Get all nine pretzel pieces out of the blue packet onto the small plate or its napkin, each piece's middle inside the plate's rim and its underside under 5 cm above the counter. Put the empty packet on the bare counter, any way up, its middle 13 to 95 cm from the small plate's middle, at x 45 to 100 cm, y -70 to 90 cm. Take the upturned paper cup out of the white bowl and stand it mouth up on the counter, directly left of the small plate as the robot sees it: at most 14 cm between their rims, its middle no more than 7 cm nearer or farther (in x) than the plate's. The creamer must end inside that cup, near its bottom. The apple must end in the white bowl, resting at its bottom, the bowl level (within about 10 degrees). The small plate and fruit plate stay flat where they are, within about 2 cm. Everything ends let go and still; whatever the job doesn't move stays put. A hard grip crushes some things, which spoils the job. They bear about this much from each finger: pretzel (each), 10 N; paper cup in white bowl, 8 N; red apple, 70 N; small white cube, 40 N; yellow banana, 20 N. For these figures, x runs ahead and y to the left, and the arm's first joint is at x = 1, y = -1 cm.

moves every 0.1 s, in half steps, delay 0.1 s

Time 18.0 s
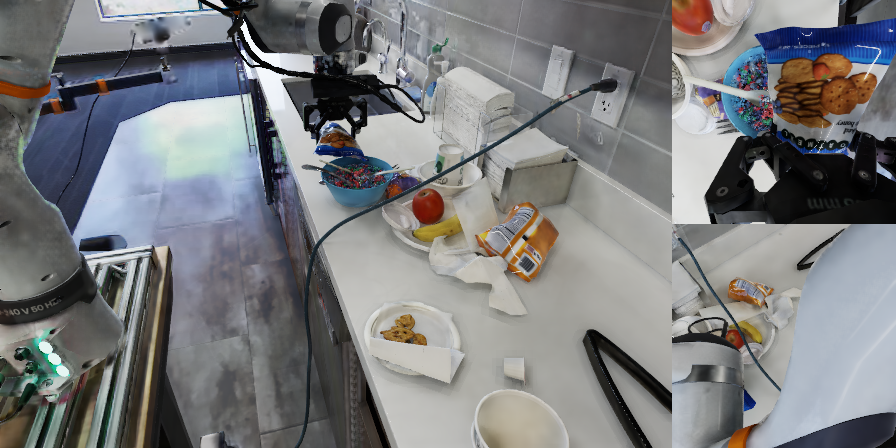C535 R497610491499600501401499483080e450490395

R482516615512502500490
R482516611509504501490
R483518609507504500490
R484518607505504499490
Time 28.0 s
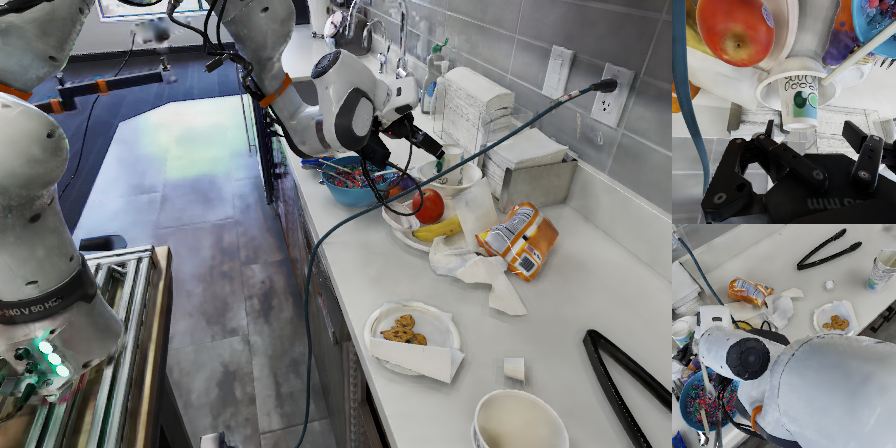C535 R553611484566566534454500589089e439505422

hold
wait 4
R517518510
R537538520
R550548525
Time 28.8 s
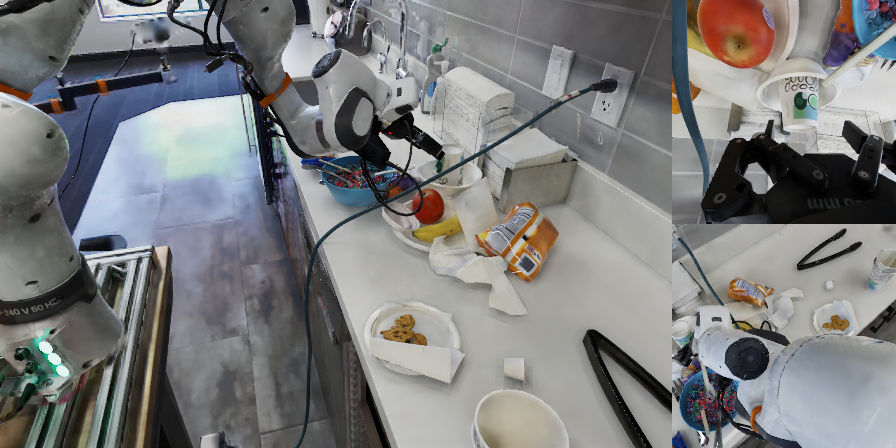C535 R554612485566567534454501589089e440507422

R561558527
R561560527
R555556526
R547550526
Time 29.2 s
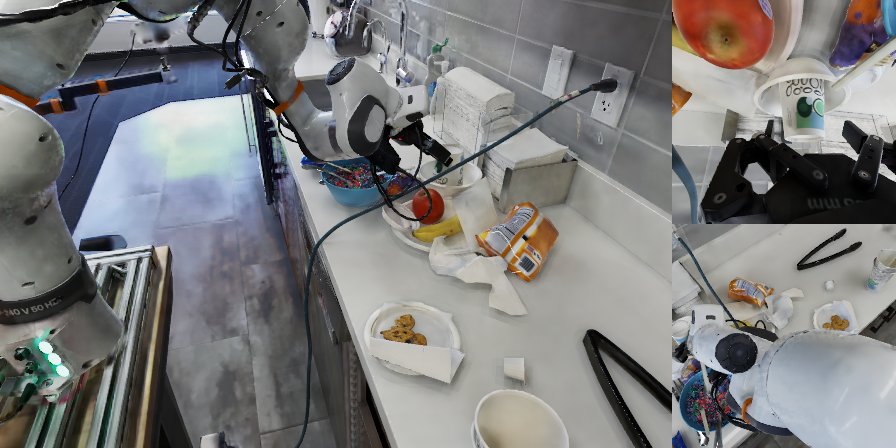C535 R560617487566568533454500589089e444512422

R539542524
R533534522
R525526517
R521524515
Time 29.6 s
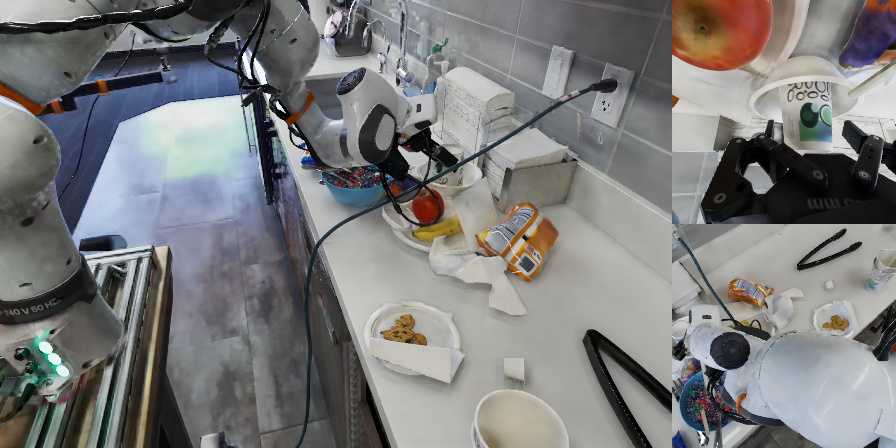C535 R564622489566567533454501589089e448518423

R519524511
R519526511
R519528511
R517526510
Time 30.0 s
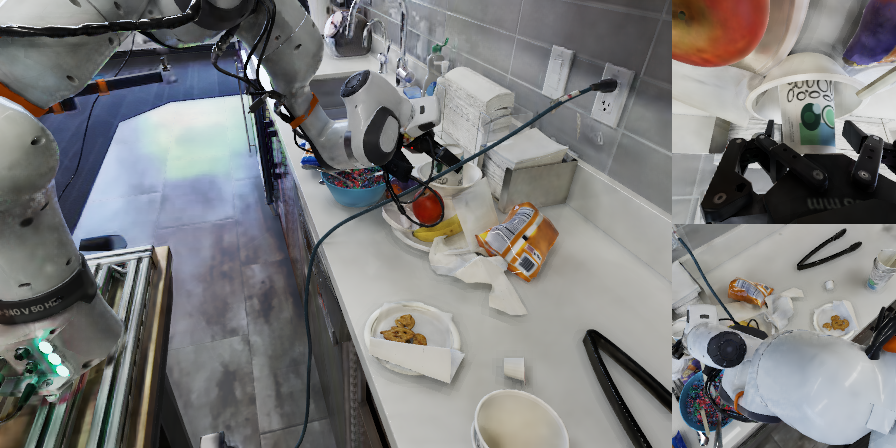C535 R566623490566567533454501589089e449521423

R514524508
R509520508
R506518506
R504516505
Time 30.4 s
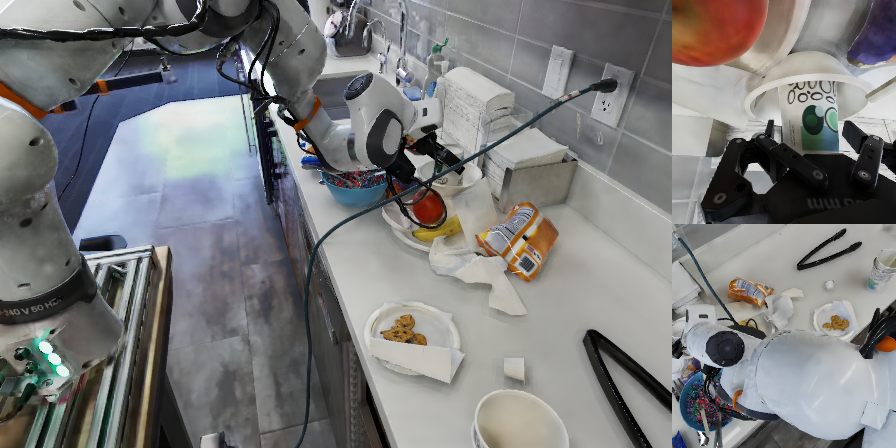C535 R568624491566567534454501589089e450523422

R502516504
R503516502
R503514502
R503510502
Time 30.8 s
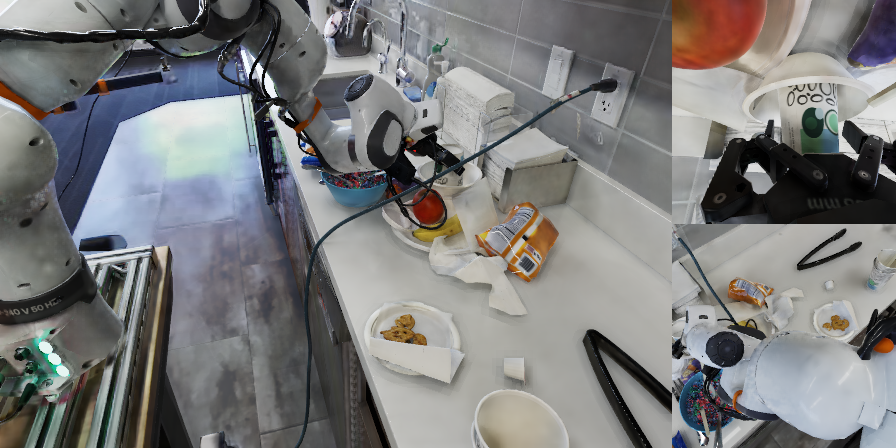C535 R568625491566567534454501589089e450524423

R501504503
hold
R499496502
R499496502
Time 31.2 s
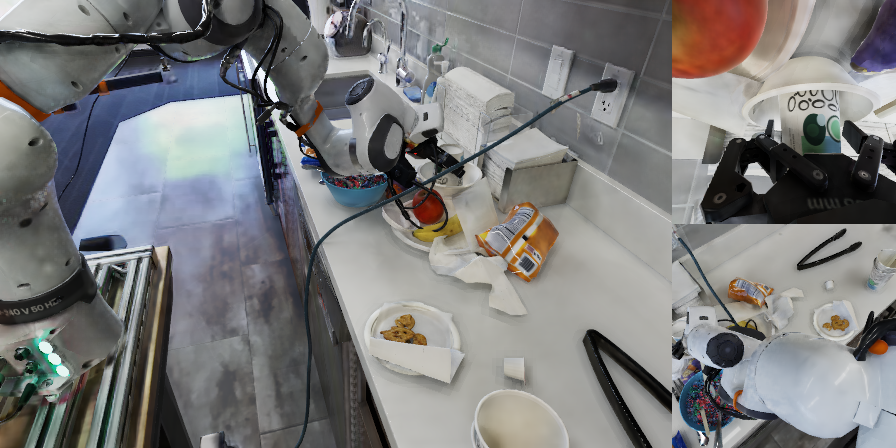C535 R568627491566567534454501589089e451526423

R498496499
hold
hold
hold
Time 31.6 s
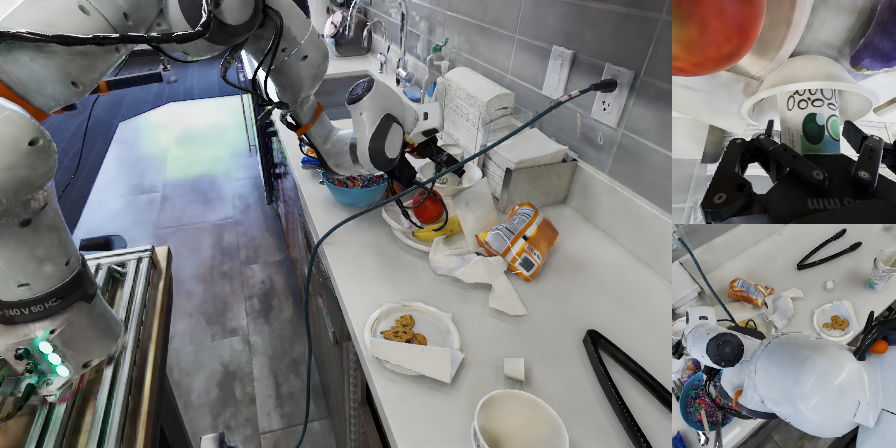C535 R568627492566567534454501589089e451526423

R498496499
hold
hold
hold
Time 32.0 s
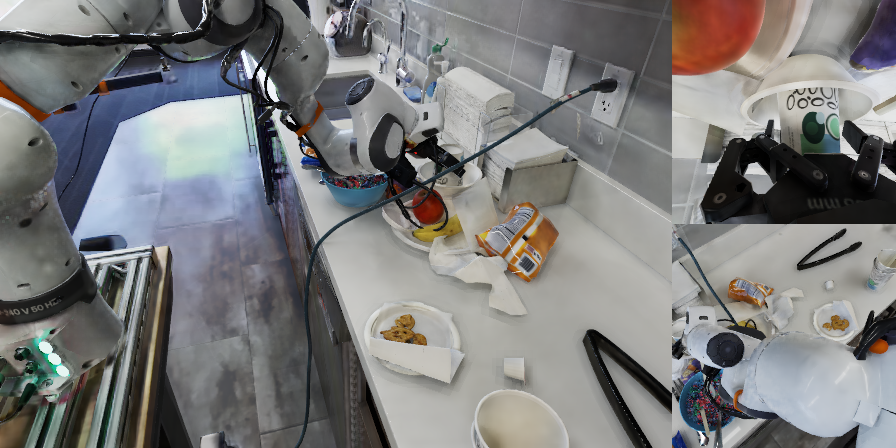C535 R568626492566567534454501589089e451526423

hold
hold
R498500496500502500482
R498500496500502500482
R497500498500502500485
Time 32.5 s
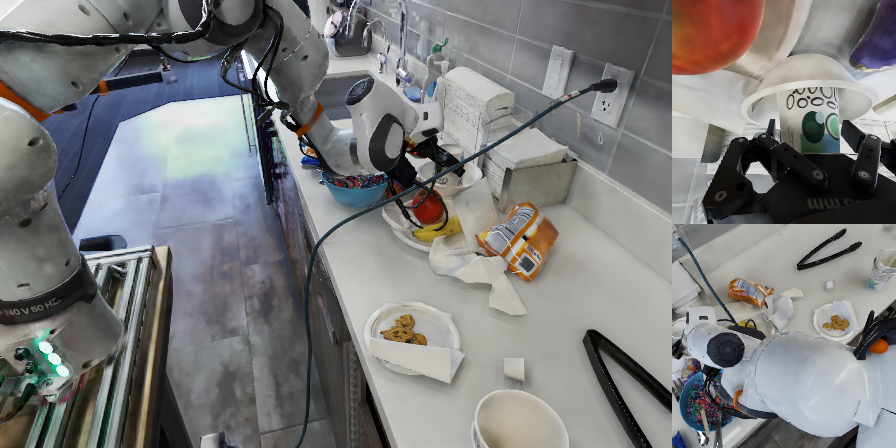C535 R568626492566567534454500589081e451526423

R498498499500500500495
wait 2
R498492499
R498484499
R498460499
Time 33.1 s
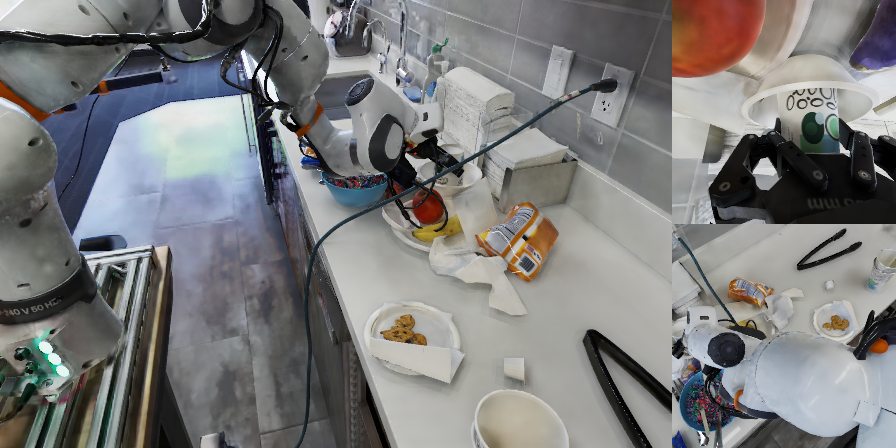C535 R568626491566566534454500589071e451525422

R497436501
R493404500
R488382497
R475374492493500503500
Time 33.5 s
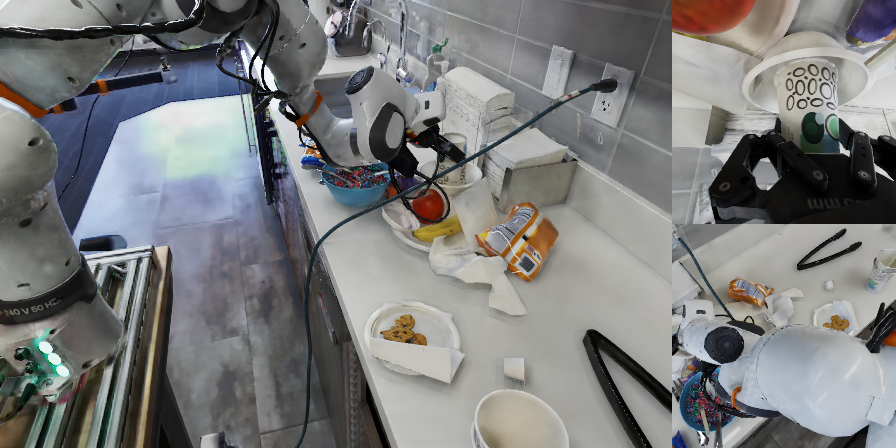C535 R569617492567565536454499589071e449520421

R463376485492500505500
R459404482490500505500
R457434481490498505500
R468468483490498505500
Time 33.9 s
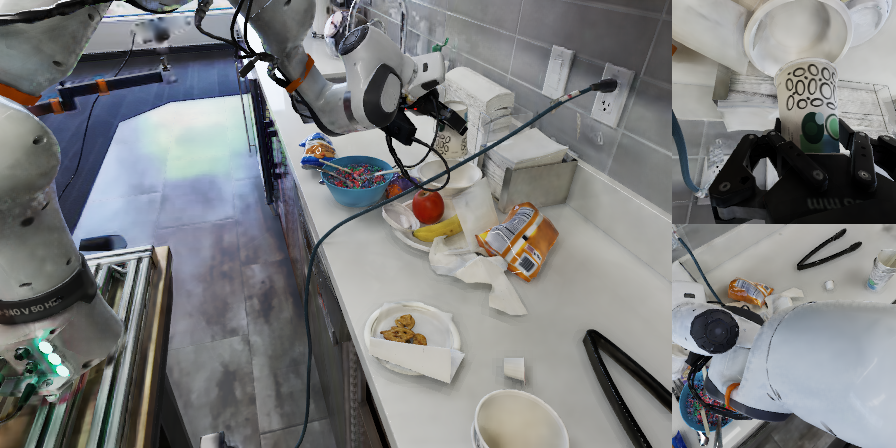C535 R567599493568564536455498589071e445507419

R479492485490498505500
R489504487491498504500
R496506491492498502500
R499502495492498502500
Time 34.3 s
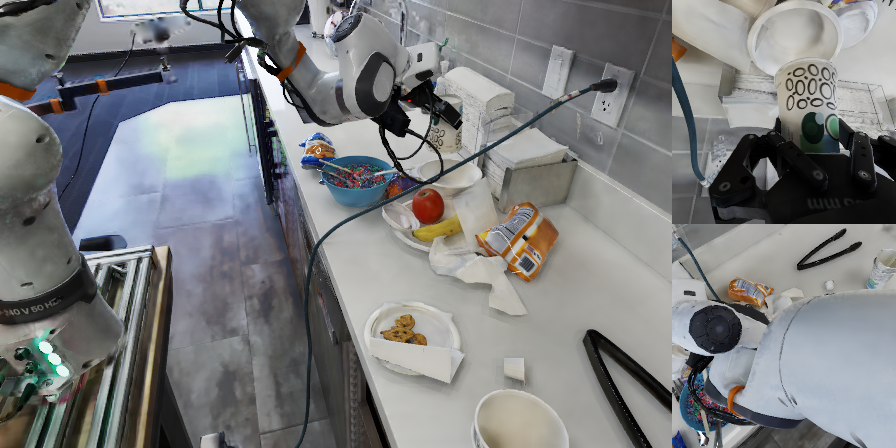C535 R563596491567565536455498589071e442502417

R501498498493498500500
R503496499495498501500
R502496501
hold
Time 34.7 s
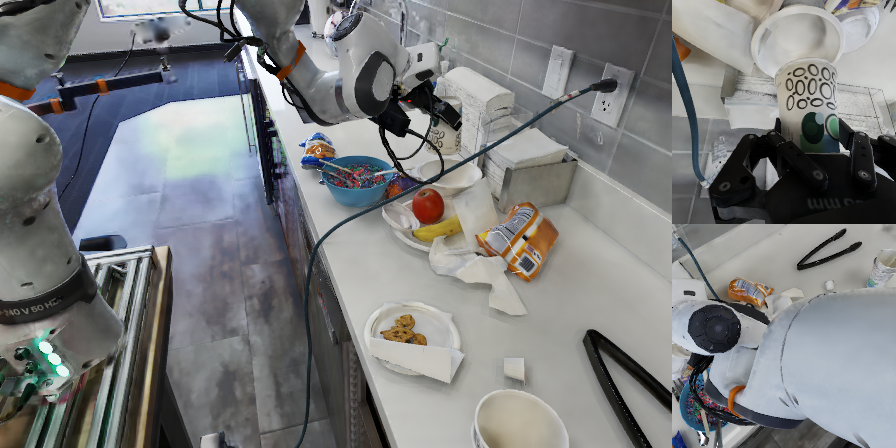C535 R563596490566566534454500589071e442502417

hold
R502502504
R502502504
R502502504
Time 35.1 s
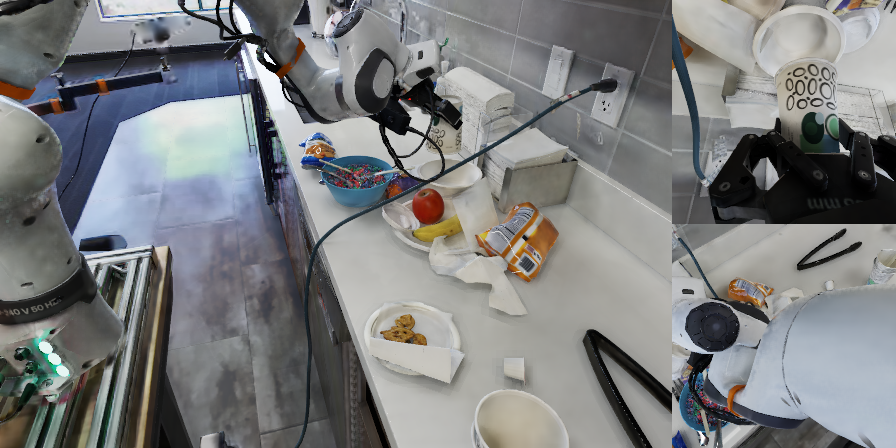C535 R563596490566567534454501589071e442501417

R502502504
R503502502
R503502502
R504500500
R504500500
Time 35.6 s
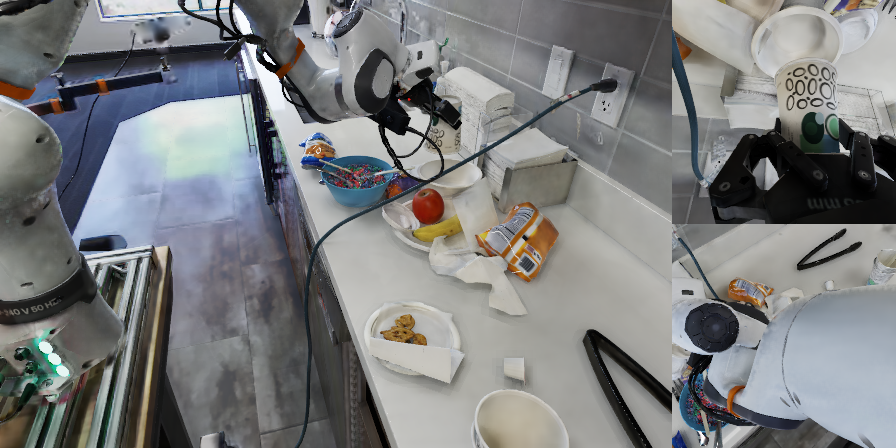C535 R563596490566567534454500589071e442501417

R504500500
hold
hold
hold
